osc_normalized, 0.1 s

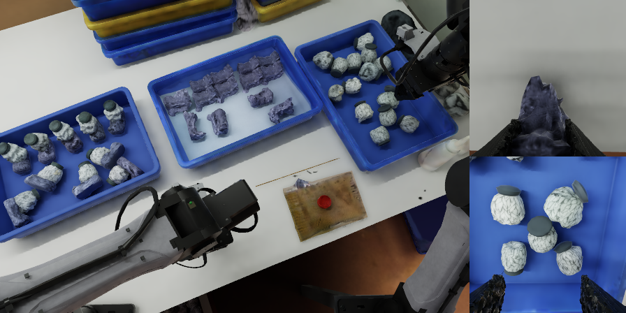R 454 -386 141, 8 -1 -100, 39 -92 5, 55. L 157 61 69, 0 1 -100, 32 -95 -1, 33. Camera 103 2 702, 35 -1 -94, -2 -100 0

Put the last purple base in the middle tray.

[0.000, 0.000, 0.000, -0.004, 0.003, -0.010, -0.19, 0.000, 0.000, 0.000, 0.000, 0.000, 0.000, 0.44]
